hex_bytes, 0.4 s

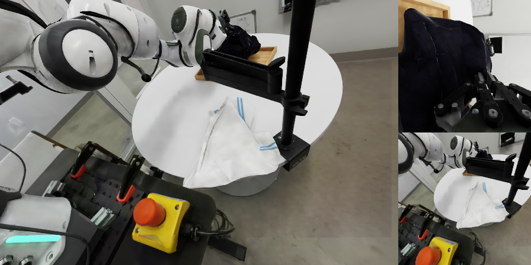R 42 323 818, 48 52 71, 29 -85 44, 9. Camera 451, -25 74 62, 95 32 0

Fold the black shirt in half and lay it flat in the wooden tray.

800813800800800800FF4
